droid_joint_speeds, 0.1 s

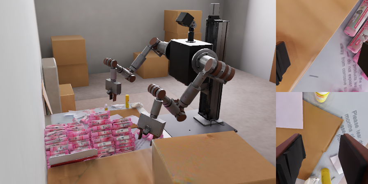R joints -50 84 78 -90 15 125 5, 490 -216 127, 6 -2 -100, 38 -92 4, 36. L joints -115 -108 75 -119 23 120 -25, 467 435 114, 29 -2 -96, 59 -78 19, 72. Camera 943 1616 869, -32 -88 -34, -94 34 0

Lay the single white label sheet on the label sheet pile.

[0.39, 0.48, -0.09, 0.88, -0.19, -0.29, 0.43, 0.51, 0.00, 0.00, 0.00, 0.00, 0.00, 0.00, 0.00, 0.00]
